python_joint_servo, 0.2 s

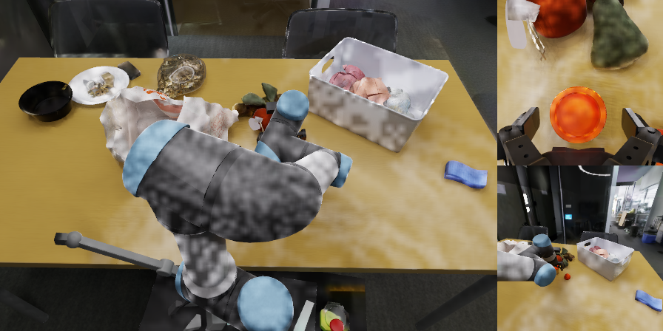R joints -199 -90 129 -148 -78 -32, 511 23 42, 36 10 -93, 26 -97 0, 85. Camera -214 -2 852, 61 10 -78, 16 -99 -1
arm.servo_j([-3.469, -1.564, 2.252, -2.582, -1.357, -0.556])
arm.gripper.move(0.085)

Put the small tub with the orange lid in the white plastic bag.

arm.servo_j([-3.461, -1.534, 2.258, -2.622, -1.362, -0.548])
